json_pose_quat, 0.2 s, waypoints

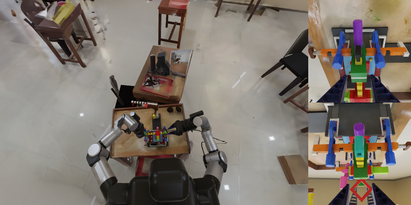R 430 -99 192, 1 70 -71, -100 1 -1, 32. L 428 105 180, 1 -25 -97, 100 1 1, 35. Camera 51 19 1338, 50 -1 -87, -4 -100 -2
{"right": {"position": [0.430, -0.099, 0.192], "rotation": [0.272, -0.653, 0.655, 0.266], "gripper": 0.032}, "left": {"position": [0.428, 0.105, 0.180], "rotation": [0.093, 0.700, 0.703, -0.087], "gripper": 0.035}}

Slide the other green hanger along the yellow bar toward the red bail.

{"right": {"position": [0.431, -0.099, 0.193], "rotation": [0.271, -0.652, 0.656, 0.267]}, "left": {"position": [0.428, 0.103, 0.168], "rotation": [0.091, 0.698, 0.705, -0.088], "gripper": 0.036}}
